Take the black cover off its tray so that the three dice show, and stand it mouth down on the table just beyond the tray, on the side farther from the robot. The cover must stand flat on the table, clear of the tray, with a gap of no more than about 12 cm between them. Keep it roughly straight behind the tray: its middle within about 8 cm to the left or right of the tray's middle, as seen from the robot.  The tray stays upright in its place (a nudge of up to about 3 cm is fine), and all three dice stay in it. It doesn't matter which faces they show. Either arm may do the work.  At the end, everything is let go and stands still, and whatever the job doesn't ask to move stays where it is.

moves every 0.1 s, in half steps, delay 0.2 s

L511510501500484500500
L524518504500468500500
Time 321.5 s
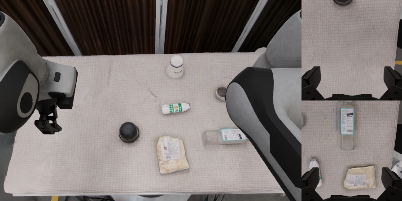C566 R560642305500600497505497400085e564555189 L437641304497600498500498400085e439555187

L545538508502456499500
L564556510502452499500
L563564508500458500500
L565572507500460500500
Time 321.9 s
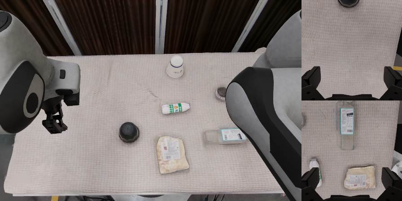C566 R560642305500600497505497400085e564555189 L443644305498600498519499402085e441555189

L566574508499460498500
L567576510500458497500
L569580509499458498500
L569582509499458498500
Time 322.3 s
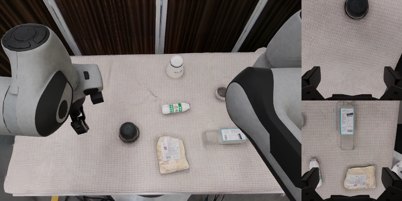C566 R560642305500600497505497400085e564555189 L452652306498600499534499406085e443553194

L569584509499458498500
L566586508499458498500
L564588510499458498500
L562590507499458498500
